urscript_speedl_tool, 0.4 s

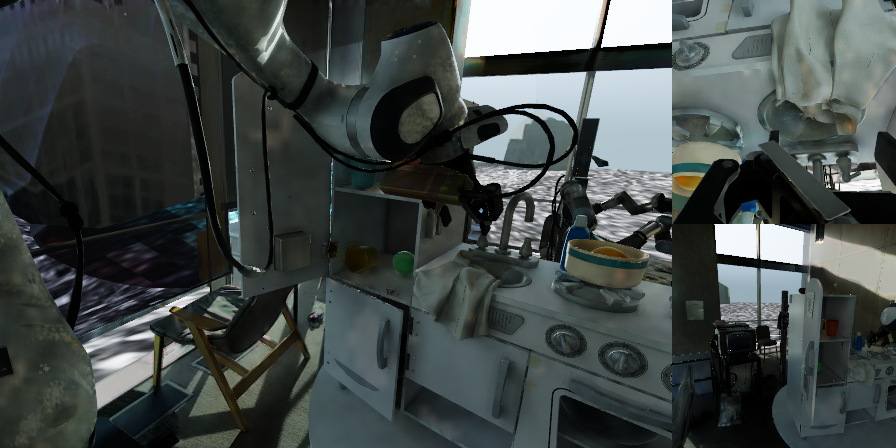R 241 139 582, 45 81 38, -65 1 76, 72. Camera 266, 1 24 97, 100 -3 0

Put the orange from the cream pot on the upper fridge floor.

speedl(in_tool([-0.185, -0.176, 0.068, 0.06, 0.08, -0.10]), a=5)
rq_move(48)
